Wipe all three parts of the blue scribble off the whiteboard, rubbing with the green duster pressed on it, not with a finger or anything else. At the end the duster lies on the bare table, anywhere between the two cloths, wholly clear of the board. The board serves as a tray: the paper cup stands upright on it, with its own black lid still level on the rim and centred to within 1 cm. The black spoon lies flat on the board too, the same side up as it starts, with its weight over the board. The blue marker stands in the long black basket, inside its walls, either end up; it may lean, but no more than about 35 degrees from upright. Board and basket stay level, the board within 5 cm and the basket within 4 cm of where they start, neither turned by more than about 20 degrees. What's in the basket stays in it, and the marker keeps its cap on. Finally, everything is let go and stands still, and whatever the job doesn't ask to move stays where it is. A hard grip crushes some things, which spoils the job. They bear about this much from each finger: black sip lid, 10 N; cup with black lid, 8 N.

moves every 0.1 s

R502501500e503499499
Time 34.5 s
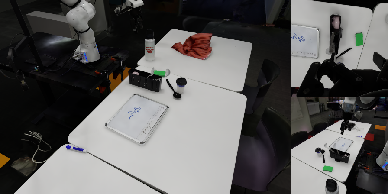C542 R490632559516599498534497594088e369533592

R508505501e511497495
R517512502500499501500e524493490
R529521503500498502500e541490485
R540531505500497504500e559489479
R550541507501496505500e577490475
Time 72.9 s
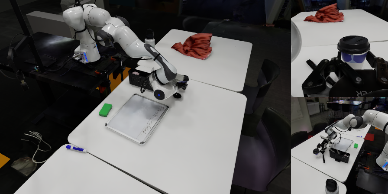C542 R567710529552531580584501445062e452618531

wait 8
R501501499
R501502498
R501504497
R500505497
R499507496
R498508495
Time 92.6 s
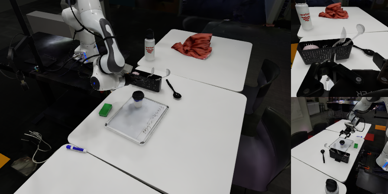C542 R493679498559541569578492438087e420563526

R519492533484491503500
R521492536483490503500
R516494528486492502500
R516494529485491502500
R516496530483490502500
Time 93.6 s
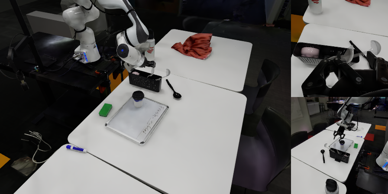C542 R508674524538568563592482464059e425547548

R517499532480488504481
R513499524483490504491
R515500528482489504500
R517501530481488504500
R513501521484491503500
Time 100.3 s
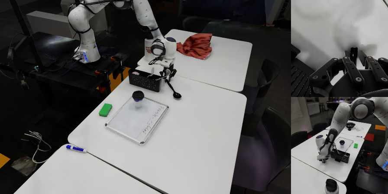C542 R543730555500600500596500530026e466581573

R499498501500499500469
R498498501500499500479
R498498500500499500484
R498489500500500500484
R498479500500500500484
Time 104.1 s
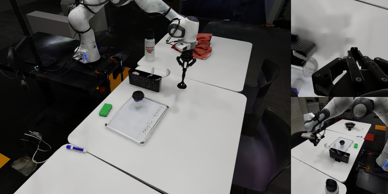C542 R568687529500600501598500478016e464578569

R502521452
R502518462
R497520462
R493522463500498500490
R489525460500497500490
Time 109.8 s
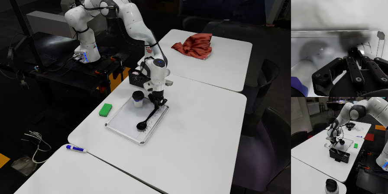C542 R520728478500600500587500450021e458588545

R500501500500500500525
R498501501500500501517
R496500502500500501507
R496499502
R496499502
R496499502
R496499502
R496499502
R496499502
R496499502
R496499502
R496499502
R496499502
R496499502
R496499502
R496488502
R496477502
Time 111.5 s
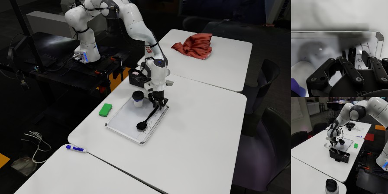C542 R521728478500600500587499450042e458588545

R496462501
R497446499500501501500
R493440488500508501500
R488440478500515501500
R482456468500521501500
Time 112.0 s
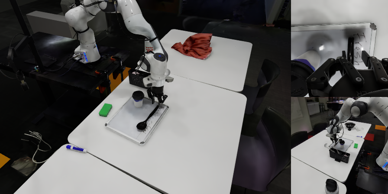C542 R518716473498600499583501445042e456581547

R478472463500525501500
R485484471500520500500
R486491471500519499500
R486493469500519499500
R484494465500519499500
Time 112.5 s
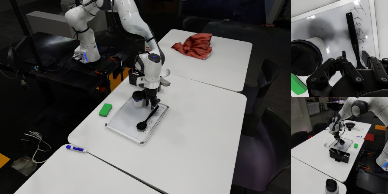C542 R506712462494600499568503427042e454580544

R481494462500518498500
R479494461500517498500
R478493461500516498500
R488493471500513498500
R487493472500512498500
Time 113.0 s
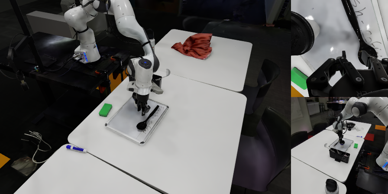C542 R494713451493600499555503416042e451581539

R485493472499511498500
R480493469499512498500
R487492473499510498500
R484492472500510498500
R482492471500510498500
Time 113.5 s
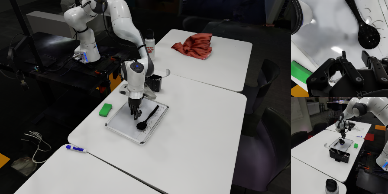C542 R483713443492600499545503411042e449582535

R478492468500511498500
R486493473500509497500
R484493473499509497500
R482493472499509497500
R477492469499509498500
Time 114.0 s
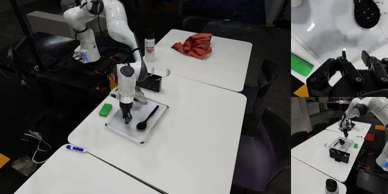C542 R471713435491600500537503407042e445584531

R485492473499508498500
R483492472500508498500
R482493471500509497500e485507483
R477493468499510497500
R484493472499508497500
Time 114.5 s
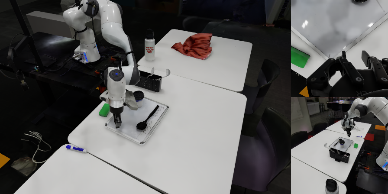C542 R459712427491600500528503404042e441585526

R483492472499508498500
R482492471499509498500
R478491468499510498500
R484492472499508498500
R481492471499509498500
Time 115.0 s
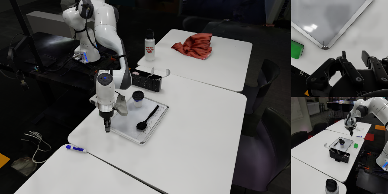C542 R447712419490600501520503402042e436587521

R479491469499510498500
R475491466499512498500
R483491471499510498500
R482491470499511498500
R481490469498512498500
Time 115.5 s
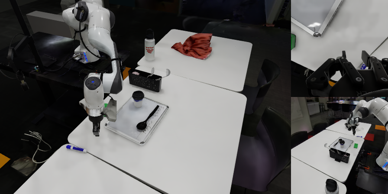C542 R435711412489599502509503400042e431591517

R476489466498514499500
R484490471498511498500
R484489472498512498500
R487489474498512498500
R488489475499512498500
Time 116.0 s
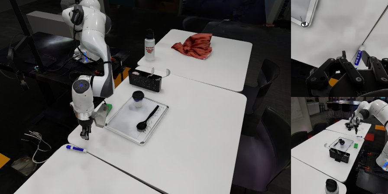C542 R424709405488599502495502400042e426595513

R490489476499511498500
R492490477498510498500
R497491480498508498500
R500495483498507498500
R503497485499506498500
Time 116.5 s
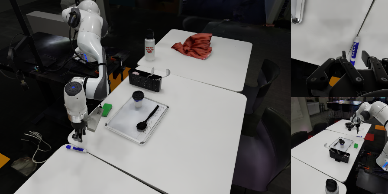C542 R418709401488599503486501401042e422598510

R504499486499505498500
R503499486498505498500
R503499485498505498500
R503498486498504498500
R505496487498503498500
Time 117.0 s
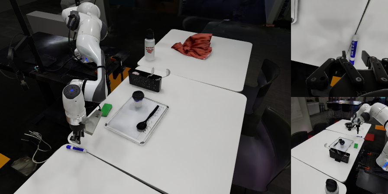C542 R415711399487599503482501402042e421601509

R507494489499503497500
R509493490499502497500
R509492490499502497500
R509492490499502497500
R509492491499502497500
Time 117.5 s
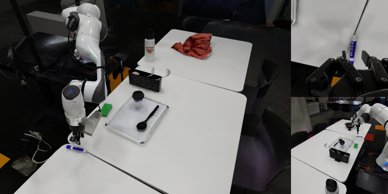C542 R416711398488599503481501402042e420603509

R507493492499502498500
R505496494
R502499497
hold
hold
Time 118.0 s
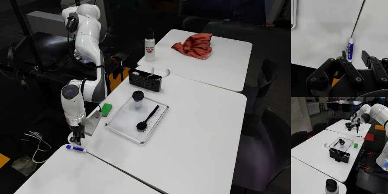C542 R418709396490599503480501402042e419604508

hold
hold
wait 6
R500507500
R500516499
R498529498
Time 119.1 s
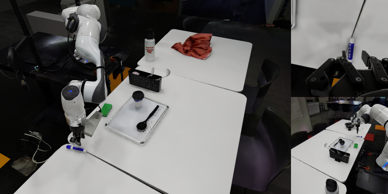C542 R417711397489599503480501402042e419605508

R497541496499501500500
R497545495
R498545493
R500540492
R501534491
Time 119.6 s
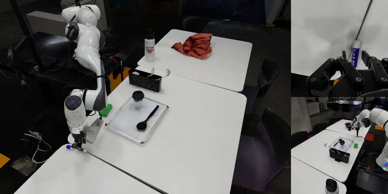C542 R415725398488599505479502402042e416615507

R502523491498500498500
R503513491498500498500
R503506492
R503502494
R504502497
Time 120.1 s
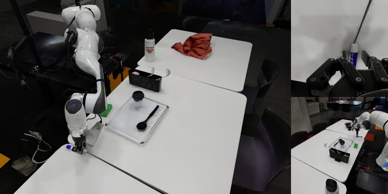C542 R415729396489599503479500402042e413621507

R503502499
R502503500
R500503500
R499502500500500500460
R499500500500500501460
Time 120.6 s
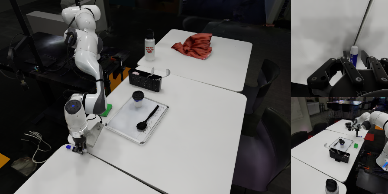C542 R416729396490599503478501402034e412623507

R499499500500500501461
R500499500500500501471
R499499501500500501481
R499499501500500501483e501494499
R499493501500500501483
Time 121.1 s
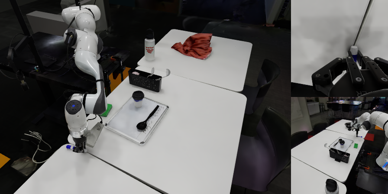C542 R416729396489599503478501402017e412623507

R500486500500500500483
R500475500
R499465501
R499463503
R500465507
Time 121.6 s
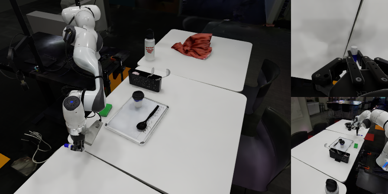C542 R416722393490599501477499403017e412618506

R501476510
R501486512
R500494513502498500490
R499497512502498500490
R499497510
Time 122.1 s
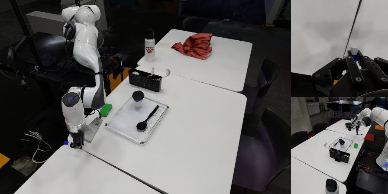C542 R416718394490599502477499403017e414613506

R499496507
R498496506
R496500507
R493505508
R492509507
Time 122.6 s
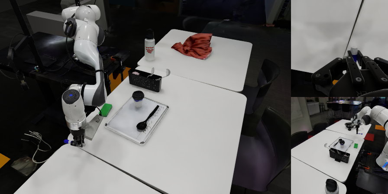C542 R417715395490599502479500402017e416609507

R494509505
R497506502
R501502499
R503499497
R503499497
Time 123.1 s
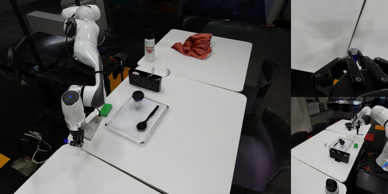C542 R416717397489599503479501402017e416609507

R502499497
R501499497
R501499497
R500500498
hold
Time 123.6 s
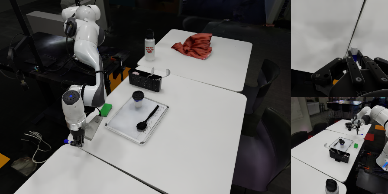C542 R416717396490599502479500402017e416608507

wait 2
R504497508501499497490
R510493517502497494490
R518488530503495491490
R522482540504494488490
R524478548504494487490
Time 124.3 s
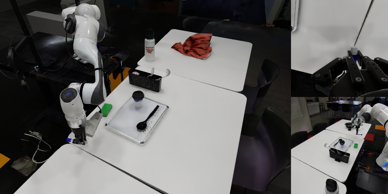C542 R420715400498600504482503402017e418602508

R525475554505493487490
R525475558505493487490
R525476560505493487490
R518481549504494490490
R516482549503494490490
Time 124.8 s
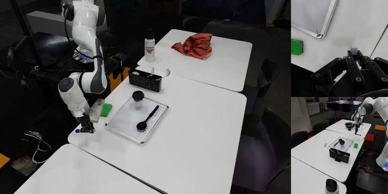C542 R429708414512599510491511401017e419585513

R517482549503494489490
R519481552503494488490
R514483543502495491490
R514482544502495490490
R516481545502495489490
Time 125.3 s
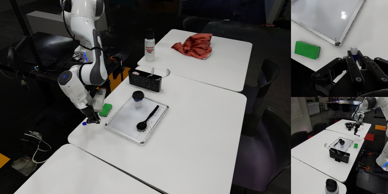C542 R437703427523596515499515401017e418574517

R518481549503494488490
R513484541502496490490
R513483542502496490490
R514481544503495489490
R517480549503494488490
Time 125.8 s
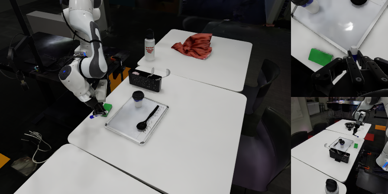C542 R444698439534592520508518402017e416566522

R512483541503495490490
R512482543503495489490
R514481545504495488490
R516480550504495487490
R511483541503496490490
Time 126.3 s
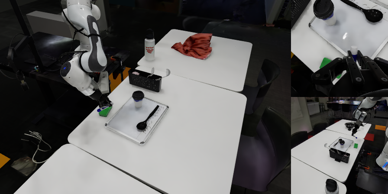C542 R451693452545586526517520403017e413559526

R512482542503496490490
R514481544503495489490
R517480549504494487490
R511484540503496490490
R511484540503496490490
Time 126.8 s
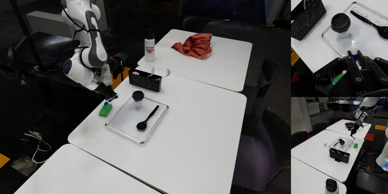C542 R458689464553578532526521406017e411554530

R512483542503495489490
R516481547504495487490
R510484539503496490490
R511484539503496490490
R512483541503496489490
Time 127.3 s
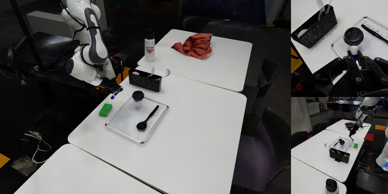C542 R465684477561569539535521409017e409551532

R516482546504495488490
R510486538503497491490
R511485538503496490490
R512484540503496489490
R515482545504495488490
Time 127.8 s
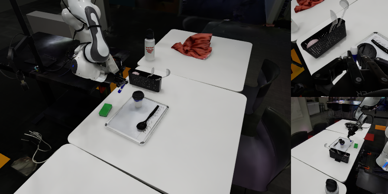C542 R472680490566559546544519412017e409549535

R510486536503497491490
R510486537503497490490
R512485539503497489490
R515483544504496488490
R510487536503497491490
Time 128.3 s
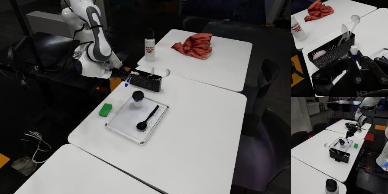C542 R479676503570547553552516416017e409548536

R510487537503497491490
R512486538503496490490
R515485543504496488490
R510488534503497491490
R511489535503497491490
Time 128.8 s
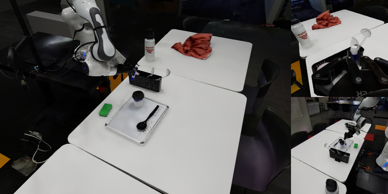C542 R486672515572536559559512420017e410548537

R512489537503496490490
R516488542504496488490
R511492534503497491490
R512494535503497491490
R514495537504496490490
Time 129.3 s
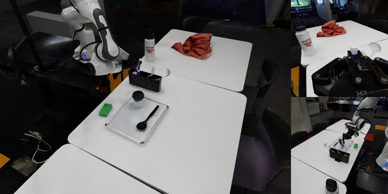C542 R492667528572524565565506425017e411548537

R517494542505495489490
R512498533504496492490
R512505532503496493490
R512509531503497492490
R509515524503498494490
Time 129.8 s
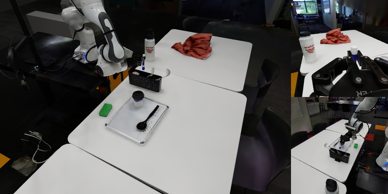C542 R498667540570513570570500429017e414551535

R505521516503499497490
R501529508
R501535503
R501543501
R501549501
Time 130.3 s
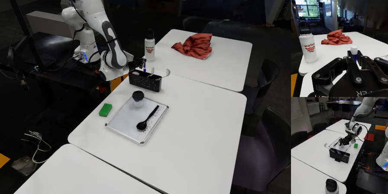C542 R499675543570510571571499430017e418558529

R501541501
R501540500
R500537500
R500536499
R499533500
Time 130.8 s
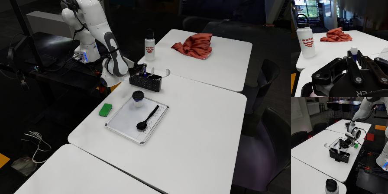C542 R500686544571509570571499429017e420567523

R499530500
R498527500
R498524500
R497523501
R497522501
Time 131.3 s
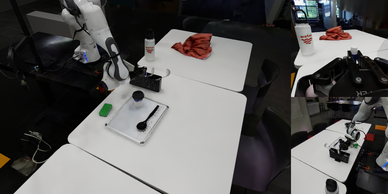C542 R500692543571508570570499429017e422572520

R496522502
R496521502
R496518502499499503490
R495515502499499503490
R495513502499499503490
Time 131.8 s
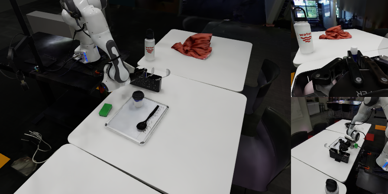C542 R501694543571508570570499429017e422575519

R495512502499499503490
R495511502499499503490
R495511502499499503490
R496509503
R497506502
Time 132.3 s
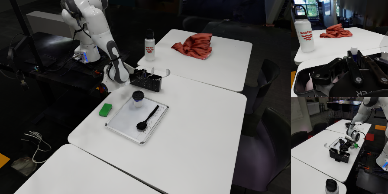C542 R500697544570510570571500429017e423575519

R499503501
hold
hold
hold
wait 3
R500499500500500500515
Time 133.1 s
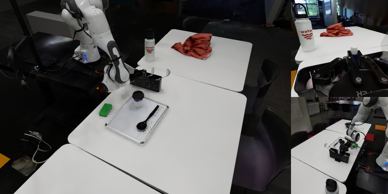C542 R499697544570510571571500429017e424575519

R500499500500500500515
R500499500500500500515
R500499500500500500506
R497489497
R495479495
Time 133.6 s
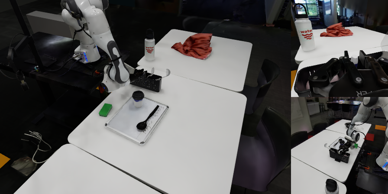C542 R499697543570511571571500429032e424574520

R489464489
R483451485
R474440481501500501540
R467435479501499501540
R467440483501499502540
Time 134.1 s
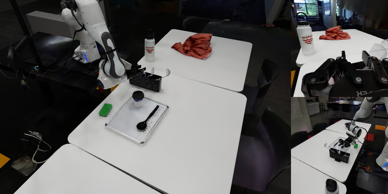C542 R495683535571510570570498429049e419565523

R469448487502499502540
R478465497502499502534
R485479504502499502525
R490488508503498502515
R492492509503498501506
